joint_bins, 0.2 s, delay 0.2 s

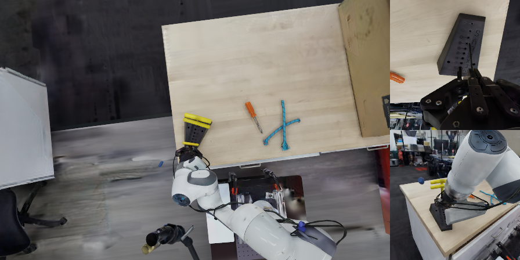R joints 6 1 44 -136 -56 140 105, 421 361 125, 58 -14 -80, 23 97 0, 5. Camera 416 339 1271, 7 -1 -100, -9 -100 0

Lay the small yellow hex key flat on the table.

127 128 129 128 128 128 128 0
